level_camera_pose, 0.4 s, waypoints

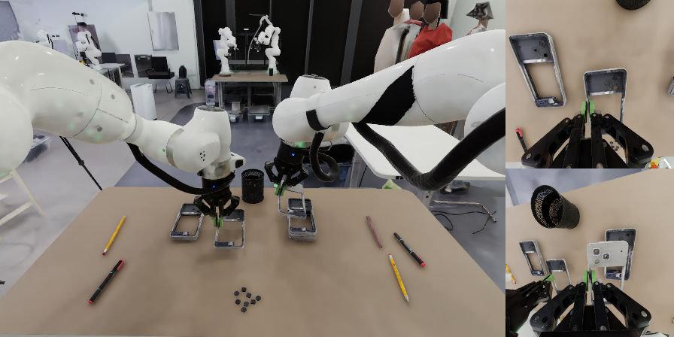R 83 457 738, -20 98 6, 98 20 -7, 5. L -103 529 679, -1 100 2, 100 1 1, 5. Camera 585, 0 46 89, 100 0 0
R521614435480598506598520493005 L474632420499600502600501501005

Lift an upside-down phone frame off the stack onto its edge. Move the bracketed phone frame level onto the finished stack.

R509600426447585506585553496000 L454631436498600501600502498000
